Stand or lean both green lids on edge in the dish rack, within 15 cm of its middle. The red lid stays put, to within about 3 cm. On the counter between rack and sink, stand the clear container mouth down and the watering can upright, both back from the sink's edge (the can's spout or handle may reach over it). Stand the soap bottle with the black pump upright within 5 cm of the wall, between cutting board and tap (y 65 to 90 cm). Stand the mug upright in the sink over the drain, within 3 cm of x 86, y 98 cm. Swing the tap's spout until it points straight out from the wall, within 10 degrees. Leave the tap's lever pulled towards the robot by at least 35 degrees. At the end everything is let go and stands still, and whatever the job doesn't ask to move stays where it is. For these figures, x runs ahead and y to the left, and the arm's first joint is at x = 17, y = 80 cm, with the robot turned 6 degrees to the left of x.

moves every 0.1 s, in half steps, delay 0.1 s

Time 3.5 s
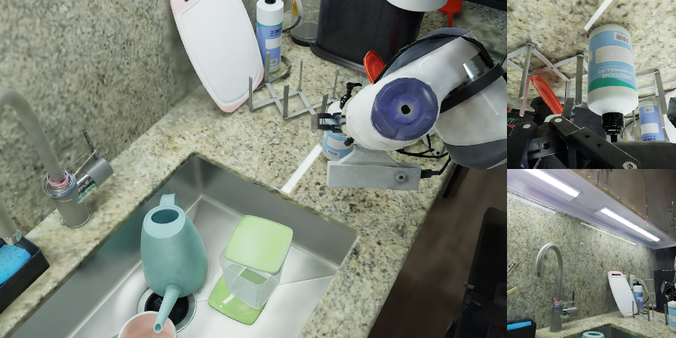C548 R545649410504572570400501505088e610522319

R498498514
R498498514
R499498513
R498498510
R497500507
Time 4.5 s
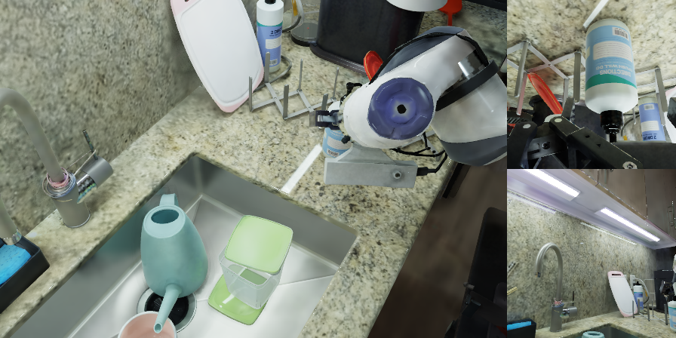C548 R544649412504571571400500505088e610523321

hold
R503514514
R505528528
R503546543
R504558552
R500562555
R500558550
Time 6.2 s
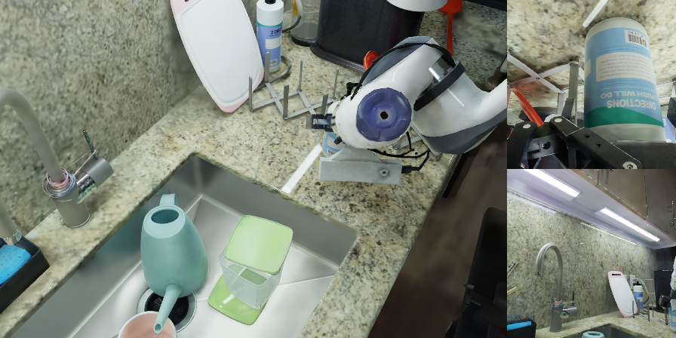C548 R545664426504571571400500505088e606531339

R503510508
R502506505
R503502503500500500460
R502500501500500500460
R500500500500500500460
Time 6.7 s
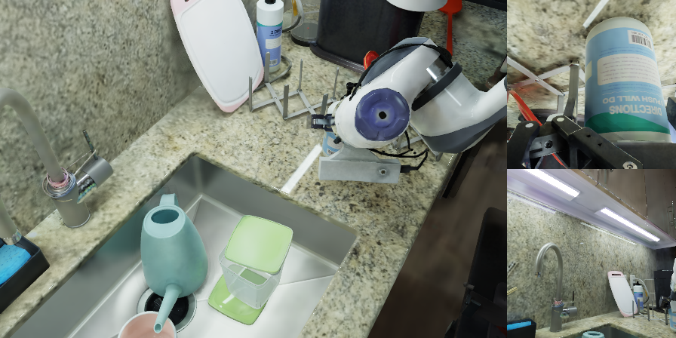C548 R546665428504571571400500505080e605532341

R497500497500500500460
R497500497500500500460
R497500497500500500460
R497500497500500500460
R498500495
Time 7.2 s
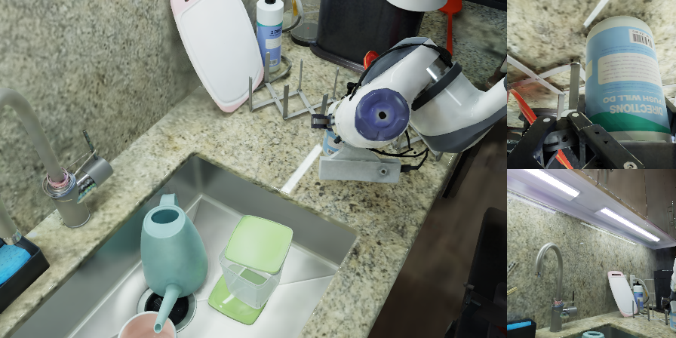C548 R546665428504570571400500505067e605532341

R498500495
R500500496
R500500496
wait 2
R501470498
R499440497
R486398498497496501490
R473358501497490497490
R452358505498484495490
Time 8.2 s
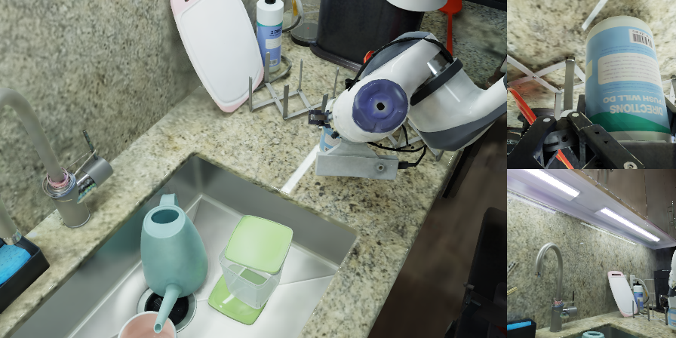C548 R543661427503572569400499506067e605531338

R437378505500478496490
R426406505498476495490
R416442507496474494490
R410464511496472494490
R404476515495472496490
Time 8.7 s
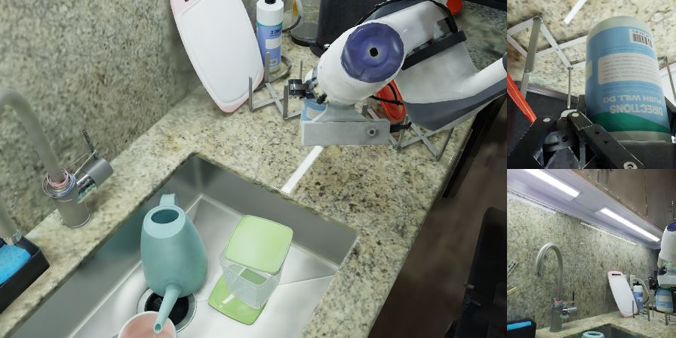C548 R530644426496573568400500494067e607527331

R422486518495478496490
R419494521495478496490
R412498523497476497490
R400498524496472498490
R416496522496478498490
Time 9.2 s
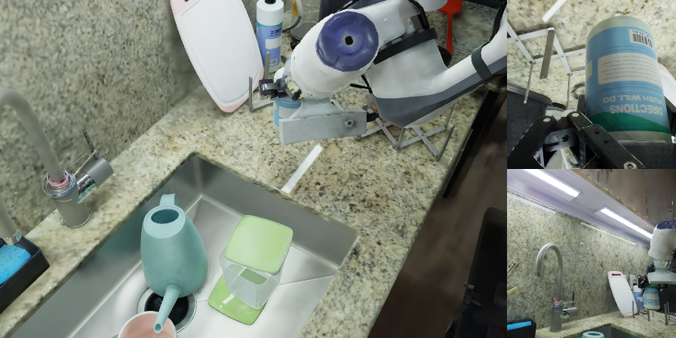C548 R516644426488575565402501481067e603530335

R413498523496476498490
R409500524498476499490
R400500524498472499490
R415498524500478500490
R413500525500478500490
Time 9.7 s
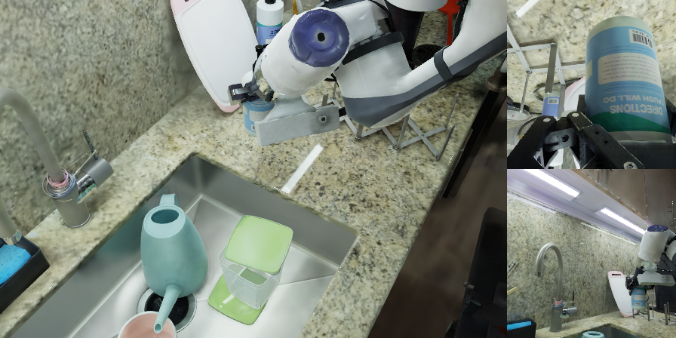C548 R501646426479576561405500468067e598536342

R408502525500476500490
R397502525502472501490
R415500524502476501490
R413500525502476501490
R407500527502476501490
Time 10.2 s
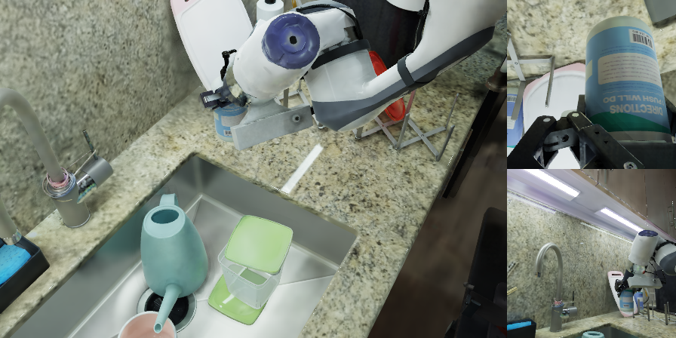C548 R486650427472577558410500456067e593543348

R396500529504474502490
R414498528503478503490
R410500526503478503490
R407500529503476503490
R398500530505474504490
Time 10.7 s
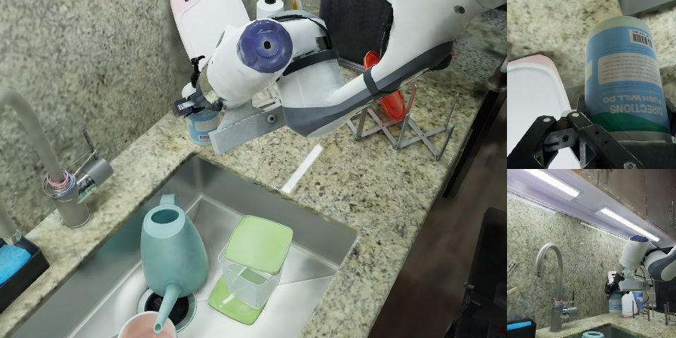C548 R472653427464576554417500445067e587552353

R413496530505478504490
R410498531505478504490
R406498531507476505490
R397498531506474507490
R414494532506480507490
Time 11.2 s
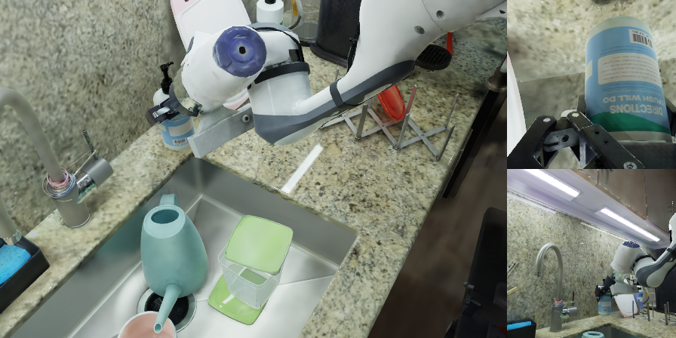C548 R457657427457575550425501434067e581562357

R422500534506482507490
R430502535506484507490
R435502533506484507490
R446498533506486507490
R461500533504490506490
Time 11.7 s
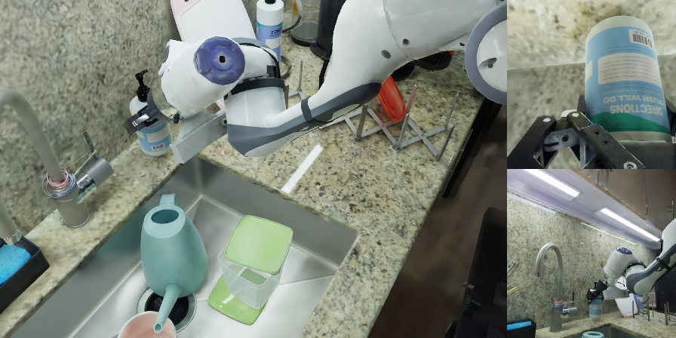C548 R446662427451573547432501427067e575574359

R475498533505494504490
R484496532505496504490
R487494529505496504490
R489492530505498504490
R492496527
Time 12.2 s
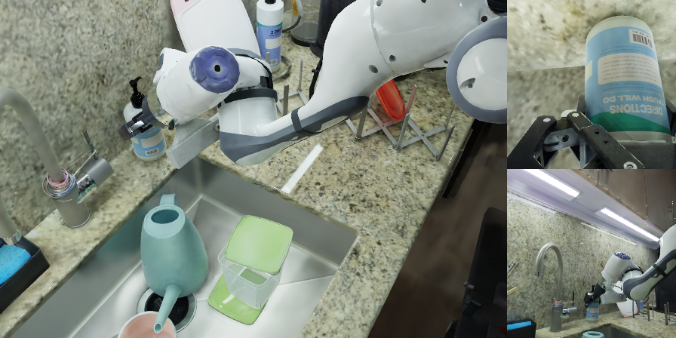C548 R442665428449573546434500425067e573580359

R495502526
R498504525
R500504526
R500504524
R503504523
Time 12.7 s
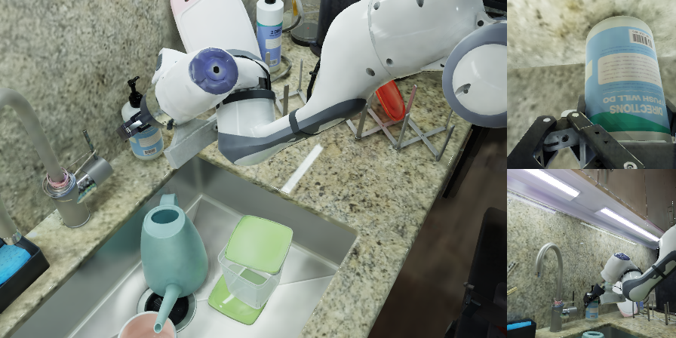C548 R441666428448572546434500425067e573582359

R503504523
R503504523
R504504521
R504504517
R504504511
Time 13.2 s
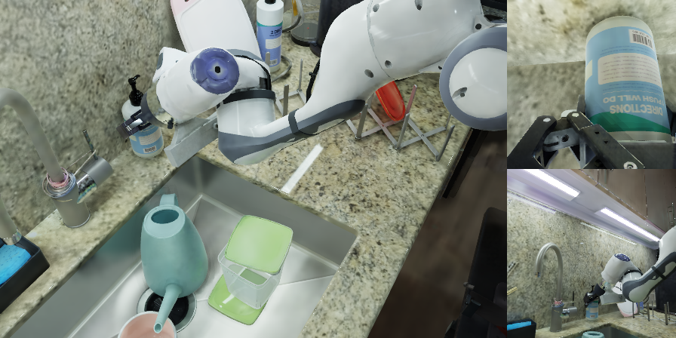C548 R441666430447571547434500425067e572583359

R504504506
R505504502
R504504500
R504504500
R504504500
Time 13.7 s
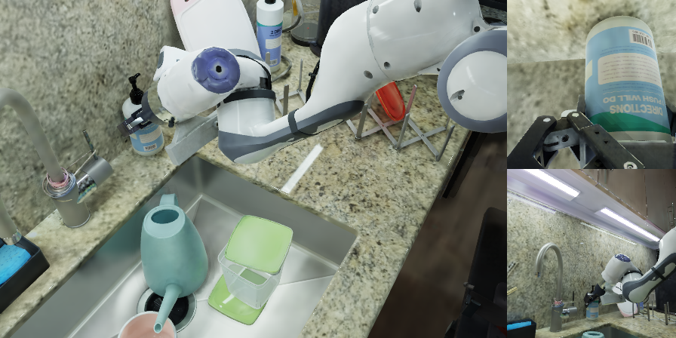C548 R441666431447571547434501425067e572584360

R504504500499500497522
R504504500499500497522
R504504500499500497522
R501498498500500500514
R511470485
